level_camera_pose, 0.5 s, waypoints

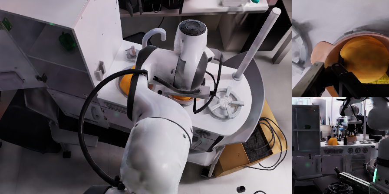R 134 839 437, 5 100 -3, -99 5 15, 59. Camera 904, 0 89 45, 100 0 0
R533710359505600497401505515059

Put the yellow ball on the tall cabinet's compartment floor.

R534710359507600498401507515018
